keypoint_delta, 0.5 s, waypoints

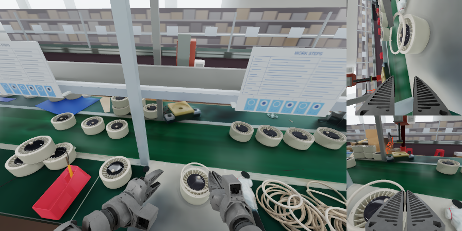R 171 543 366, -6 41 91, 100 -2 7, 5. L -58 538 345, 44 47 77, -23 88 -41, 49. Base. Camera 648, 0 55 84, 100 -1 0

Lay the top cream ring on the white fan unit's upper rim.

R500517497504503499494503498 L500500500499504498501496502 B500500500
